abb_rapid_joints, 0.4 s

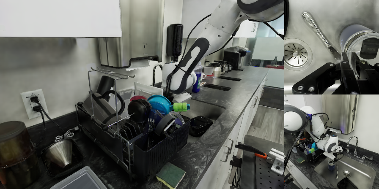R joints -26 40 10 -114 -14 153 4, 578 -149 -9, 0 1 -100, 18 98 1, 9. Camera 245 566 448, 55 -76 -35, -81 -58 -1
MoveAbsJ [-25.9,39.5,10.1,-114.4,-14.4,152.5,3.5], vmax, fine, tool0;
g_MoveTo 8.7;

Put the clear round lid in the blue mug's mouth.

MoveAbsJ [-25.6,41.0,9.7,-113.9,-14.7,153.5,3.7], vmax, fine, tool0;
g_MoveTo 0.0;
